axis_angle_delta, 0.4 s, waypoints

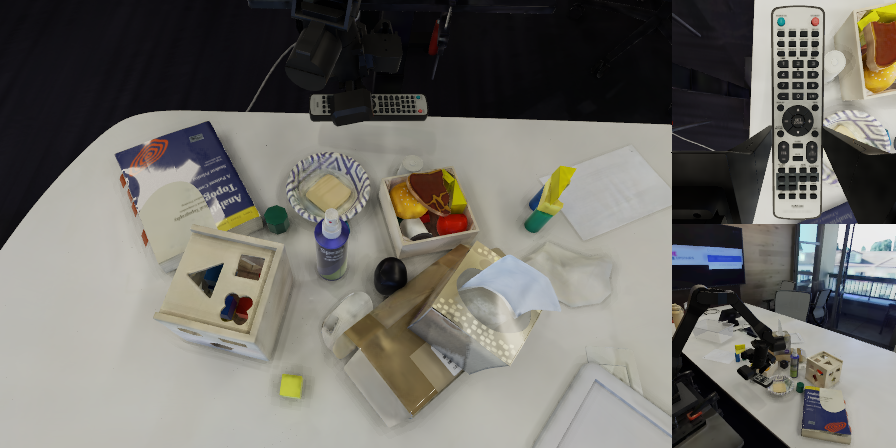R 329 -75 129, -2 26 -97, 100 3 -2, 44. Camera 848 -110 693, -45 0 -89, -1 100 0

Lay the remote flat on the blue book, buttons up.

position: 4.5 -6.0 -0.7; rotation: -0.10 0.03 -0.99 24.7; gripper: 0.0
